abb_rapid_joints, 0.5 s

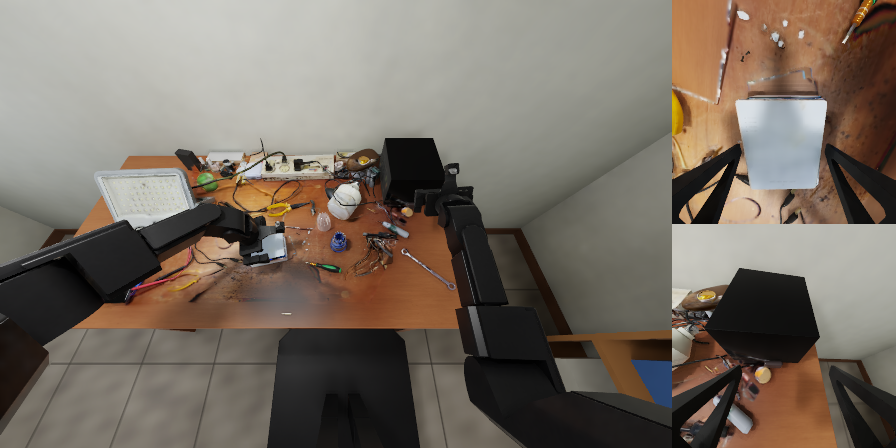R joints -6 7 -1 -87 0 1 35, 613 -268 165, 85 -9 -53, -2 -99 13, 99. L joints 35 -40 -66 68 25 -42 -38, 495 252 40, 6 -19 -98, -98 -21 -2, 96. Torso joints 0. Base. Camera 219 26 668, 50 0 -87, 0 -100 0
T_ROB_R: MoveAbsJ [-6.4,7.5,-1.0,-87.0,0.1,0.6,35.5], vmax, fine, tool0;
T_ROB_R: g_MoveTo 99.4;
T_ROB_L: MoveAbsJ [34.7,-40.2,-65.7,68.1,25.4,-42.4,-37.7], vmax, fine, tool0;
T_ROB_L: g_MoveTo 95.7;
Set_torso [0.0];
Set_base [0.0,0.0,0.0];

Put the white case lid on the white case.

T_ROB_L: MoveAbsJ [34.7,-43.5,-64.5,74.6,32.3,-42.7,-44.8], vmax, fine, tool0;
T_ROB_L: g_MoveTo 100.0;
